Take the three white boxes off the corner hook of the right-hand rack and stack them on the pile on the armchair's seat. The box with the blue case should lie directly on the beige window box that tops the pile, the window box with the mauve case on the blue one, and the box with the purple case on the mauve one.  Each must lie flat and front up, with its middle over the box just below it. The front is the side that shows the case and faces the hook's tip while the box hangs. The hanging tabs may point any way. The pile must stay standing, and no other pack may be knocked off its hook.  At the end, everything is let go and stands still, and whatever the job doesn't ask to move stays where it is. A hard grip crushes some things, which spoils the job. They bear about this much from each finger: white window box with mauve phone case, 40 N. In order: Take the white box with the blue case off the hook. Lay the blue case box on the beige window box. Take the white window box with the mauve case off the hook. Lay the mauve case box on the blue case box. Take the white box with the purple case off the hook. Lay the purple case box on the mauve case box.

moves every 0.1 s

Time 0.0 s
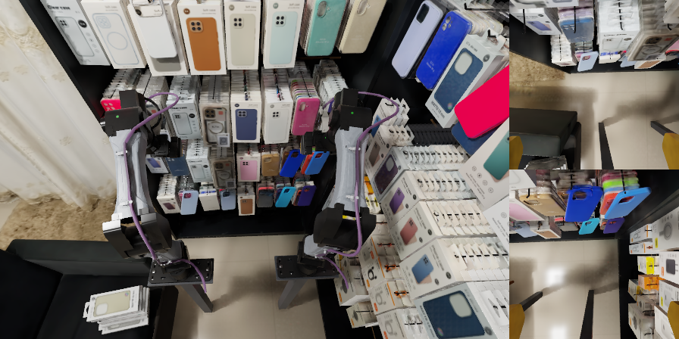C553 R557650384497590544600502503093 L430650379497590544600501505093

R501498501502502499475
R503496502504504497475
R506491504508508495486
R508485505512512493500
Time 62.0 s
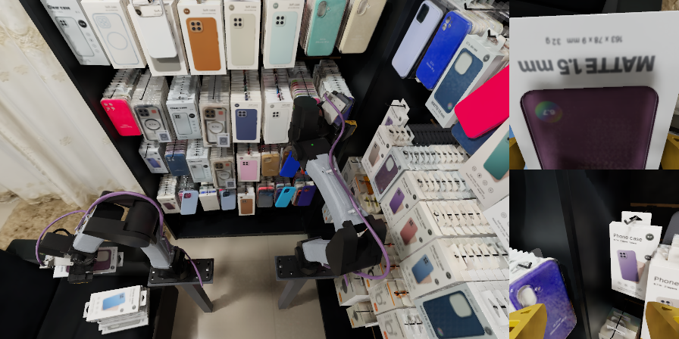C553 R571621395583505556555506417063 L361720315452587507484483597085

R526481505498509492500 L514524463489501487500
R524481504500508493500 L513521468490501488500
R526482504501509493500 L518523467491501486500
R529482504503510494500 L521524466491502485500
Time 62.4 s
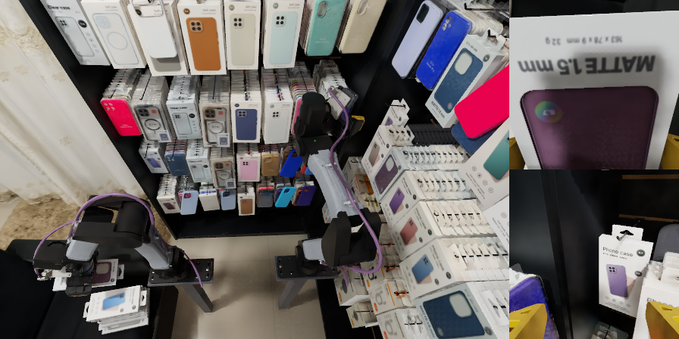C553 R578620397588501548548499412063 L363725305459591500483492598085

R525485503503509495500 L520521470493501486500
R528488505503511495500 L524523469493501485500
R530487505504512495500 L526525469494502483500
R536488505505514495500 L526529470495502482500
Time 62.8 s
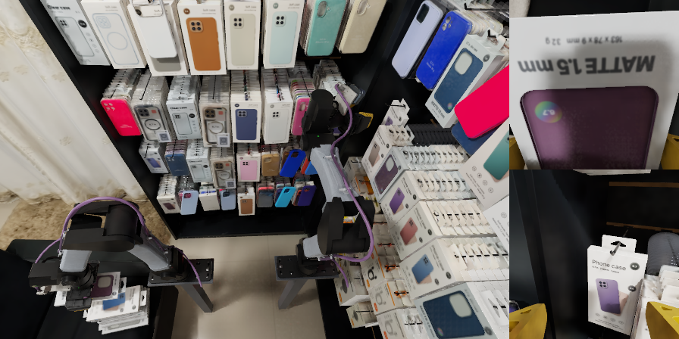C553 R586620401592497539538496408063 L366730295468595495481499598085

R537487504506515495500 L527532474496502481500
R535484502507515495500 L524533486498503482500
R534481500508515495500 L521533492500503482500
R533481497508514496500 L518532496501502483500
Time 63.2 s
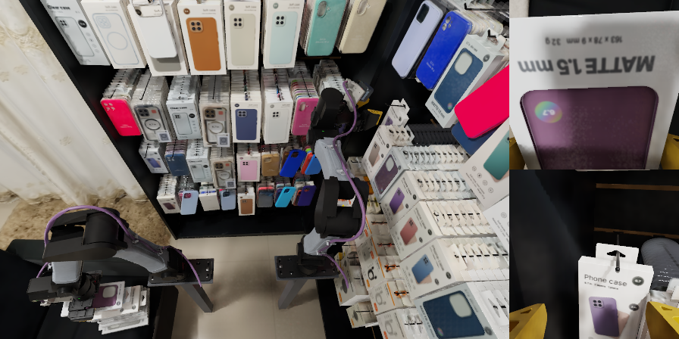C553 R596621405596493527527496404063 L368739290480598494482502598085

R530482494508513497500 L517529498501501485500
R524483493507511498500 L518525499501501486500
R520485493506509498500 L519522499501501487500
R517487493505508498500 L518519499501501488500
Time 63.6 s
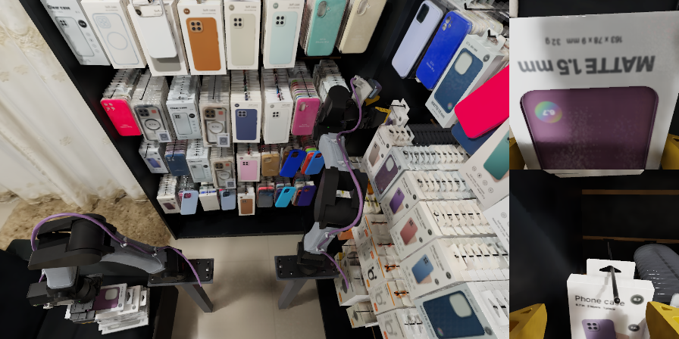C553 R603620405598490519519499402063 L368745290486599496483502599085

R517489493504508499500 L519517500501500488500
R516489493504507499500 L520517500501500488500
R513489493503506499500 L521515500500500489500
R513490493503506499500 L522514500500500489500
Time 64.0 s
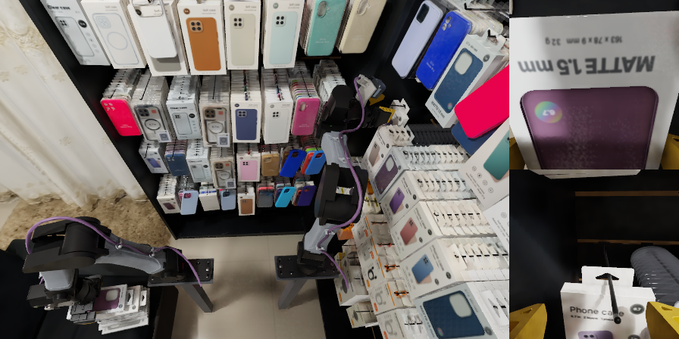C553 R606619405598489515515500401063 L367748290488599496483502599085

R513491493503506500500 L522514500501500489500
R513491494503506500500 L521514500501500489500
R511491493502505500500 L520512501501500489500
R509493494502505500500 L521509501501500490500
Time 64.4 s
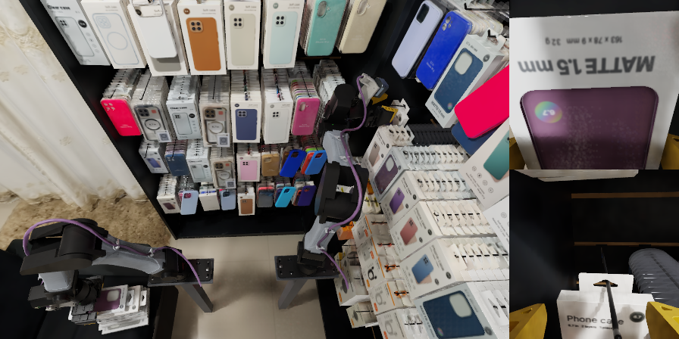C553 R608619405599489513513501401063 L367750290490599496484502599085

R507493494502504500500 L521508501500500490500
R507493494502504500500 L522508501500500490500
R507493494502504500500 L522508501501500490500
R507493494502504500500 L521507501501500491500
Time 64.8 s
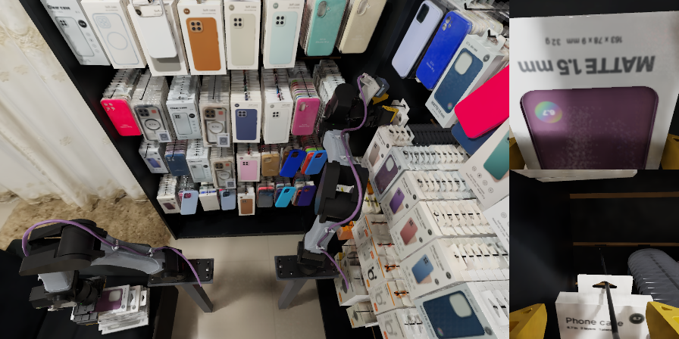C553 R608618405599489512512501401063 L370751290494600496483503599085

R505494494501503500500 L516504501501500493500
R503497496 L510502500500500496500
R501499498 L506501501
L503501500
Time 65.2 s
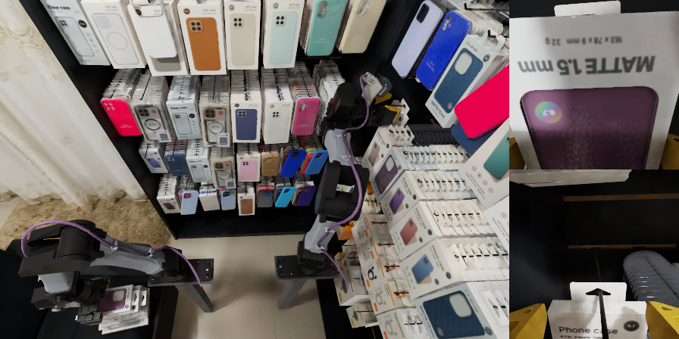C553 R609617404599489510510502401063 L372751290498600496484503599085

L502501501
L502501501
hold
hold
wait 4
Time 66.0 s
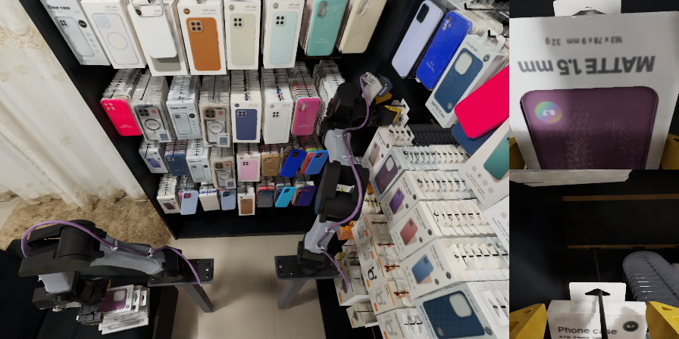C553 R609617404599489509510502400063 L373751290499600497484503599085

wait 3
R505499501500501500500 L501503501500500499500
R511500502499503500500 L504506501501500498500
R514500503499504500500 L506509502
R513505506498503500500 L506509502501500497500
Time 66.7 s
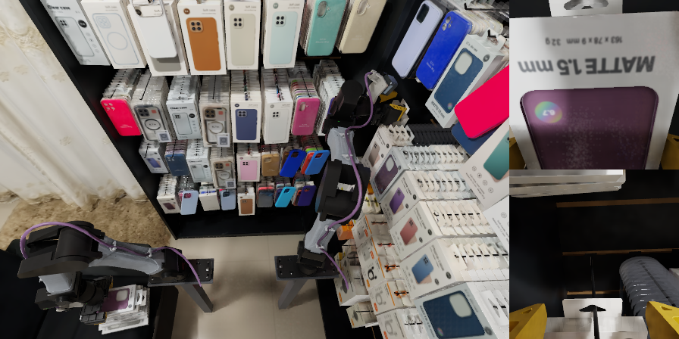C553 R613615403599489506506503400063 L375753290502600497484503599085

R511508507498503500500 L505508502
R509507506 L503507501501500498500
R509504505499502500500 L500504501
R508503503 L500503501
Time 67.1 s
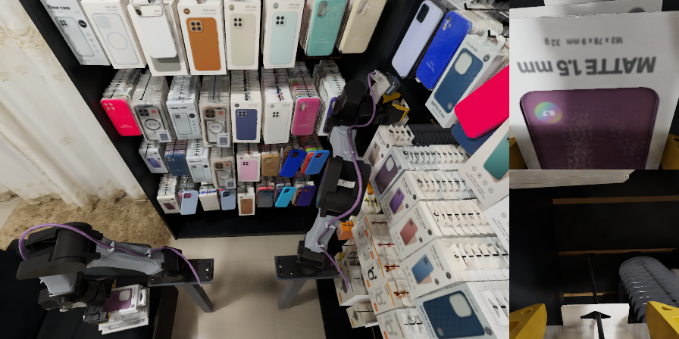C553 R616616404599489503504503400063 L376755291504600498484503599085

R507503504499502500500 L500503500500500499514
R506505505 L500503500500500499508
R506506505 L499502500500500500506
R505506503 L497499500
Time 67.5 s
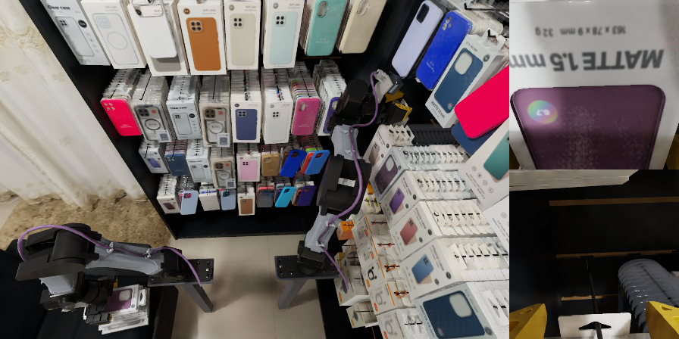C553 R617616404599488501502503400063 L378756291506600498484503599092

R504505502 L495495499
R502505503 L495492499499500503500
R501505505 L494485499499500504500
R501505505 L493478499499500505500
